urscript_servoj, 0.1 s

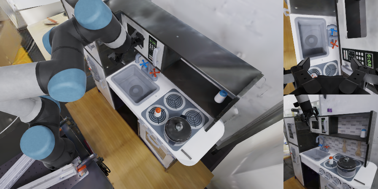R joints -210 -111 113 -114 -71 -109, 472 -23 832, 47 11 -88, 88 -15 45, 85. Camera 176 -404 1313, 35 38 -85, 74 -68 0
servoj([-3.6587, -1.9380, 1.9665, -1.9902, -1.2409, -1.9008])
rq_move(1)

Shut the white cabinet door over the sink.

halt
